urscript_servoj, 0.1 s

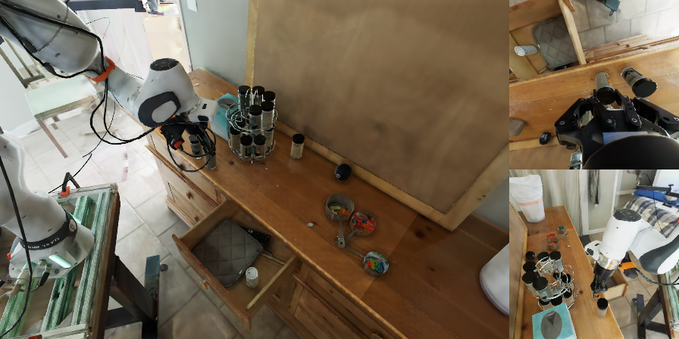R joints 13 3 12 -147 -7 163 11, 461 219 83, 22 9 -97, -36 93 0, 44. Camera 465 -495 736, 15 66 -74, 98 -22 0
servoj([0.2341, 0.0488, 0.2016, -2.5661, -0.1243, 2.8374, 0.1984])
rq_move(127)

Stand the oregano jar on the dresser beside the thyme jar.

servoj([0.2349, 0.0734, 0.1954, -2.5499, -0.1548, 2.8559, 0.2131])
rq_move(243)
